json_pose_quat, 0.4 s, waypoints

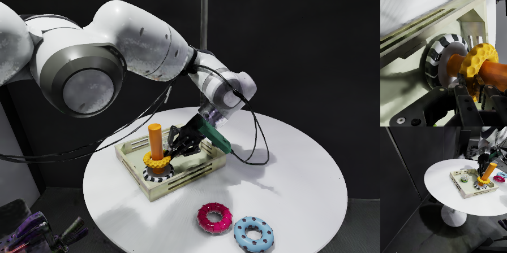R 583 38 81, -63 38 -67, -58 35 74, 16. Camera 183 -475 548, 61 63 -49, 72 -70 -1
{"arm": {"position": [0.583, 0.038, 0.081], "rotation": [0.198, 0.450, -0.796, -0.352], "gripper": 0.016}}

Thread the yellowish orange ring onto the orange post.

{"arm": {"position": [0.588, 0.036, 0.059], "rotation": [0.186, 0.465, -0.795, -0.342], "gripper": 0.000}}
